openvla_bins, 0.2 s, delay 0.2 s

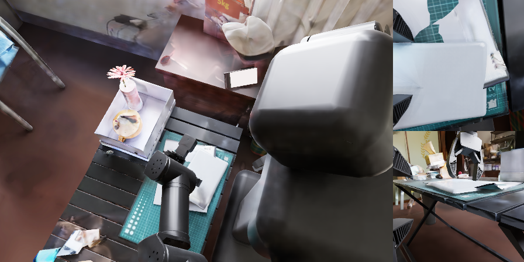R 228 142 1118, -88 47 3, 19 31 93, 59. L -22 177 1100, 33 30 89, 80 42 -44, 73. Camera 1102, 0 -40 -92

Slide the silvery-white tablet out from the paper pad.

128 128 128 128 128 128 159 134 130 127 128 128 128 196
